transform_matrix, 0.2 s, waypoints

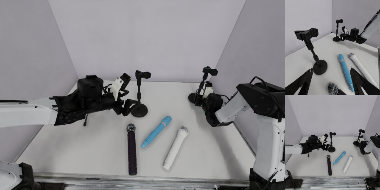R 510 -377 83, 97 -15 -18, 15 99 -1, 70. L 300 54 237, 59 -74 -32, -79 -62 0, 89. Camera -90 6 592, 76 0 -65, 2 -100 1
right matrix: -0.177 0.154 0.972 0.510 0.018 0.988 -0.153 -0.377 -0.984 -0.010 -0.178 0.083; gripper: 0.070
left matrix: 0.200 -0.785 0.586 0.300 -0.252 -0.619 -0.743 0.054 0.947 0.001 -0.322 0.237; gripper: 0.089

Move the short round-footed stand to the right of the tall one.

right matrix: -0.179 0.145 0.973 0.539 0.015 0.989 -0.144 -0.382 -0.984 -0.011 -0.180 0.081
left gripper: 0.088
